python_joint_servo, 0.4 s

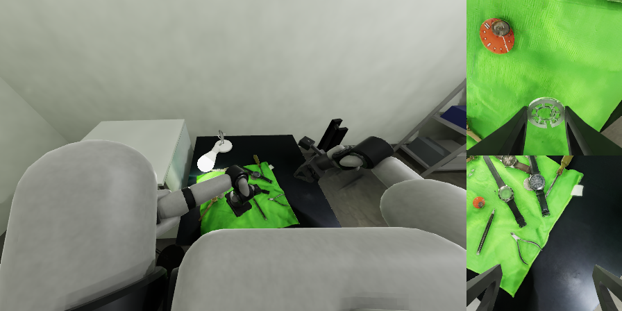R joints 14 60 16 -148 30 72 -35, 442 -222 208, 38 35 -86, 67 -74 0, 89. L joints -20 27 -58 -106 44 84 18, 345 41 48, 1 -1 -100, -84 -54 0, 36. Torso joints 612. Base. Camera 63 62 674, 70 0 -71, -1 -100 0
right.servo_j([0.241, 1.049, 0.276, -2.582, 0.515, 1.257, -0.619])
right.gripper.move(0.089)
left.servo_j([-0.341, 0.471, -1.018, -1.858, 0.766, 1.466, 0.320])
left.gripper.move(0.036)
torso.move(0.612)
base.move(0.000, 0.000, 0.000)

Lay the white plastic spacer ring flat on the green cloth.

right.servo_j([0.241, 1.048, 0.276, -2.582, 0.507, 1.253, -0.619])
left.servo_j([-0.145, 0.495, -0.961, -1.991, 0.630, 1.547, 0.329])
left.gripper.move(0.031)
torso.move(0.614)
